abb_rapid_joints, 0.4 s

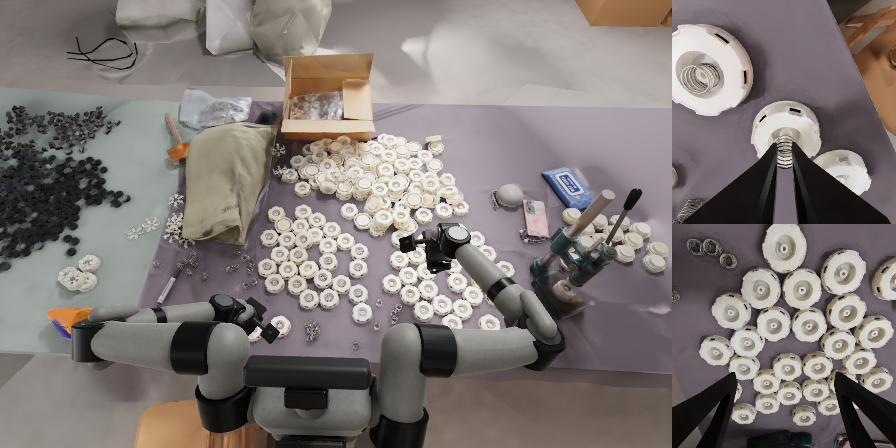R joints -43 71 -45 -112 -13 25 -76, 442 -309 174, -1 0 -100, 100 4 -1, 79. L joints -52 73 -91 -121 -31 15 -49, 263 227 41, -1 0 -100, -83 55 1, 11. Camera -130 -44 1203, 56 2 -83, 4 -100 0
T_ROB_R: MoveAbsJ [-42.5,71.5,-44.8,-111.9,-12.5,24.7,-76.5], vmax, fine, tool0;
T_ROB_R: g_MoveTo 78.7;
T_ROB_L: MoveAbsJ [-51.9,73.3,-91.2,-121.1,-31.1,15.2,-48.6], vmax, fine, tool0;
T_ROB_L: g_MoveTo 11.3;

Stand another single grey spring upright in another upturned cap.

T_ROB_R: g_MoveTo 79.0;
T_ROB_L: MoveAbsJ [-50.7,72.6,-91.2,-120.0,-31.5,15.6,-47.4], vmax, fine, tool0;
T_ROB_L: g_MoveTo 5.9;
